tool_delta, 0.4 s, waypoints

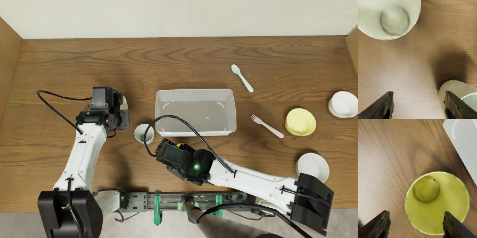R -6 797 116, -23 94 24, 54 -8 84, 47. L -218 796 261, 5 94 33, 99 -8 7, 47. Camera 922, 0 95 32, 100 0 0

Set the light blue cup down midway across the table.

R500492531501499499499 L471537496489498531499
